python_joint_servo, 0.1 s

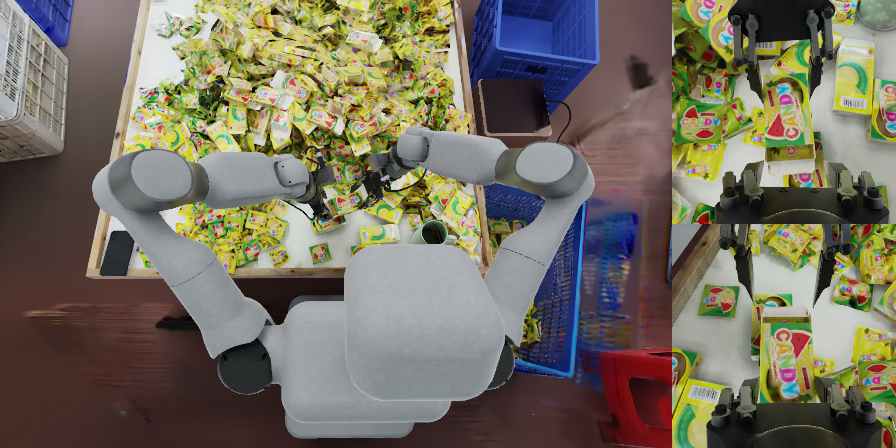R joints -133 -63 71 89 62 1 -43, 439 -8 76, -17 49 -86, 94 33 0, 55. L joints 113 64 -59 -113 -96 22 13, 409 70 102, 9 -31 -95, -96 -26 -1, 63. Camera 5 52 1214, 30 0 -95, -1 -100 0
right.servo_j([-2.322, -1.101, 1.236, 1.547, 1.074, 0.017, -0.749])
right.gripper.move(0.055)
left.servo_j([1.965, 1.109, -1.027, -1.975, -1.677, 0.376, 0.220])
left.gripper.move(0.063)

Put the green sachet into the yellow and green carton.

right.gripper.move(0.015)
left.servo_j([1.945, 1.105, -0.998, -1.964, -1.521, 0.314, 0.348])
left.gripper.move(0.064)
